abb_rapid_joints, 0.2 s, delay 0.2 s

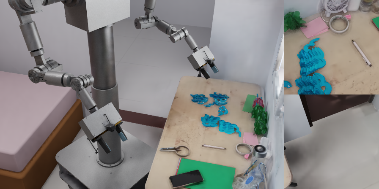R joints 109 -89 71 79 -9 -52 -158, 529 -395 443, 73 1 -68, 2 -100 1, 82. L joints -79 -91 106 -100 21 45 -24, 476 399 396, 73 0 -68, 2 -100 1, 81. Torso joints 356. Base. Camera 1224 -1007 1307, -55 61 -56, 74 67 0
T_ROB_R: MoveAbsJ [109.1,-88.7,71.0,79.2,-9.3,-52.2,-158.3], vmax, fine, tool0;
T_ROB_R: g_MoveTo 82.0;
T_ROB_L: MoveAbsJ [-78.8,-90.6,106.4,-99.9,20.7,44.9,-24.4], vmax, fine, tool0;
T_ROB_L: g_MoveTo 81.2;
Set_torso [356.0];
Set_base [0.0,0.0,0.0];

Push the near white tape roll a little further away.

T_ROB_L: g_MoveTo 81.9;
Set_base [18.1,-1.6,-2.2];
